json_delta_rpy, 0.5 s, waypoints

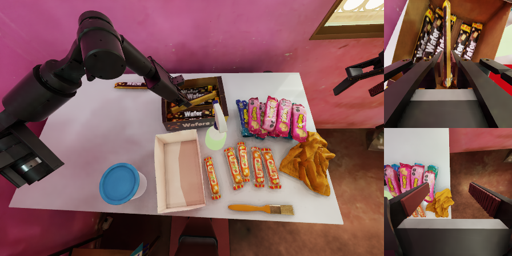R 451 -443 184, 3 -1 -100, -5 -100 1, 85. L 492 47 72, 16 -36 -92, -91 -42 1, 14. Camera 168 -13 582, 39 6 -92, 3 -100 -5

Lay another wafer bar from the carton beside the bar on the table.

{"right": {"position": {"x": -1.9, "y": 2.0, "z": -1.7}}, "left": {"position": {"x": -13.3, "y": -10.0, "z": 42.6}, "rotation": {"roll": 15.0, "pitch": 6.2, "yaw": 17.4}, "grip": 0.12}}
